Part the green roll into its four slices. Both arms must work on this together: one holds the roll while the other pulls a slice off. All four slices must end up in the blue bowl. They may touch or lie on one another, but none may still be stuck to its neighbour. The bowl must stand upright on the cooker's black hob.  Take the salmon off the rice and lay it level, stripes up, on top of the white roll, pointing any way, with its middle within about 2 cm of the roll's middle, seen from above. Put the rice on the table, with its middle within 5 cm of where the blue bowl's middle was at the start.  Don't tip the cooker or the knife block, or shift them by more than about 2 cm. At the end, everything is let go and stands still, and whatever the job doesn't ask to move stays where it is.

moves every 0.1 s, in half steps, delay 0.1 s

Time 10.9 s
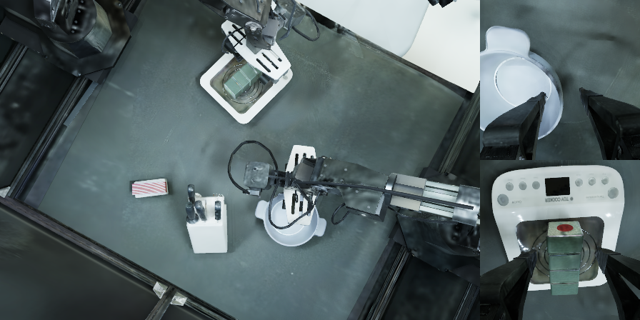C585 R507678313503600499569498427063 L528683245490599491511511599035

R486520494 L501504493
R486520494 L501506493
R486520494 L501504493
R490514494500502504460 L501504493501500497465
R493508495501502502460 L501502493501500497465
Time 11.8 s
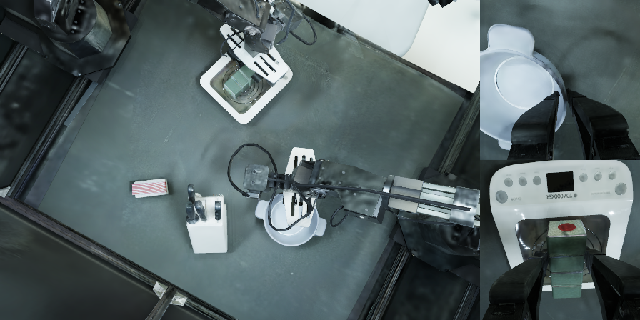C585 R505680313501600500568499427037 L529684244491599490511510599005

R499460498 L501452502
R497422499 L500404500
R504426498 L494412501
R511448499499500494490 L488444504503500505495
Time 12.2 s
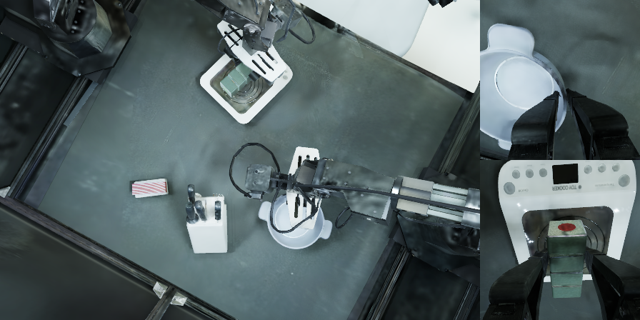C585 R503674313498600500568502426037 L530675244493599490511511599005

R512472501 L488476504
R513478500499500494490 L488480504
R513478500499500494490 L488482504501500506495
R513478500499500494490 L487482505501500506495
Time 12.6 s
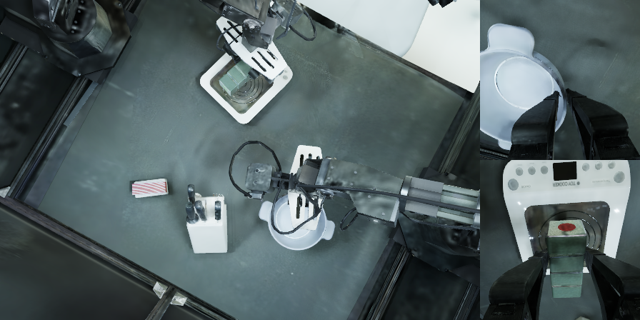C585 R503673313498600500568502426037 L530674244494599490511511599005

R510482502 L489486501
R507488501 L495492503
R504494503 L496496502
hold
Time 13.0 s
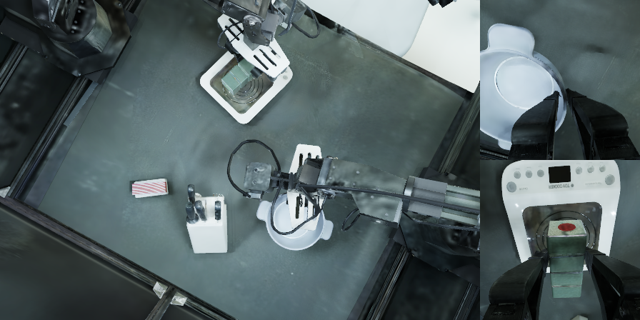C585 R504671312500600500567500426037 L529672244492599491511510599005

hold
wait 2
R489490501500496496490 L494496523501512497495
R476480501501494493490 L487492543502524495495
R462478500500494491490 L484494560501532493495
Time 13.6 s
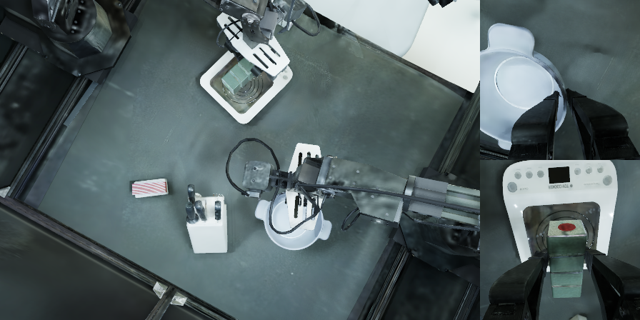C585 R504669313502600500568498427037 L528671246491599491514510598005

R454484499501494493490 L488502567500534491495
R452488496501494493490 L488500567500534491495
R452490498501496493490 L489500565500532491495
R453492500501496493490 L489500565501532493495
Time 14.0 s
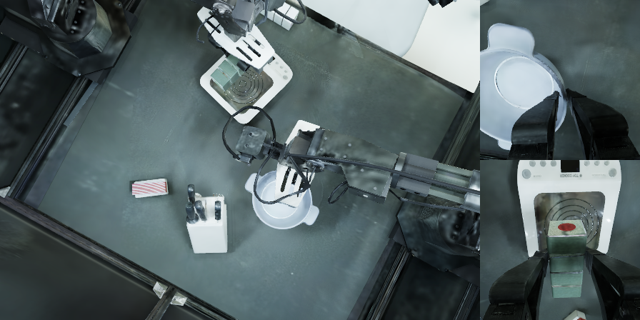C585 R498664313509600500571493430037 L525669256492599493534509594005

R454492499498494492490 L492500566502534492495
R455494501498494492490 L492498570501534493495
R460492501500494491490 L492496570502534495495
R461492503500494491490 L490494575502536495495
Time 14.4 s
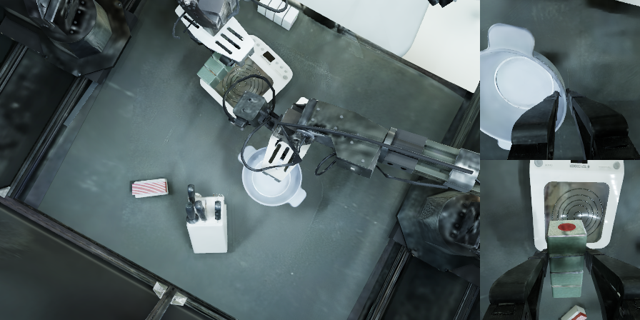C585 R492659314517599499574487434037 L522667267494600495552507585005

R462490502500496491490 L488496576502536495495
R466490500500494491490 L487496582503536496495
R468490499499494489490 L486498584504536498495
R471490497499496489490 L483502588502536499495
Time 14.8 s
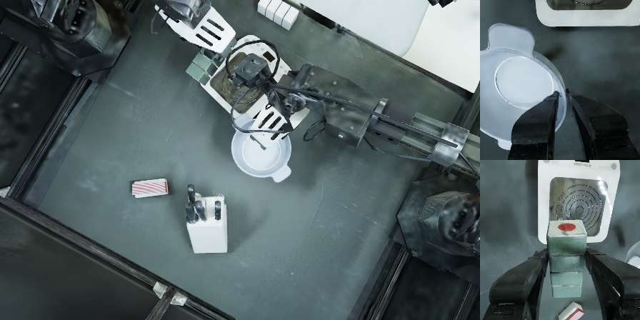C585 R486654314525597498575479437037 L519665279494600498570506571005

R474492498497496490490 L484504590503536501495
R480500497499498494490 L490508566502526499496
R482502496496498493490 L490510566503526501496
R482502491495498491490 L486512571505528502496
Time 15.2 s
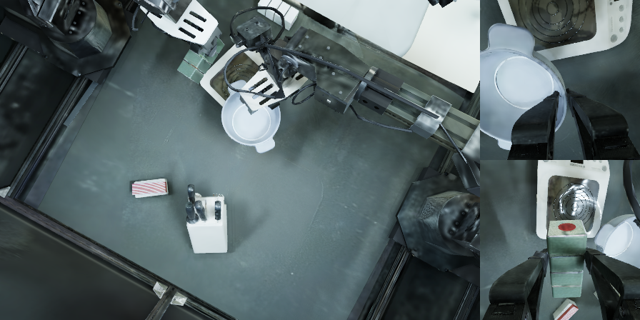C585 R483650314534594496575471441037 L516665293493600500582506557005

R485506492497498495490 L490512562503524501496
R487510489496498493490 L491516568504524503496
R489512488494498489490 L488522576504528503496
R492516489496500493490 L492520558504522503496
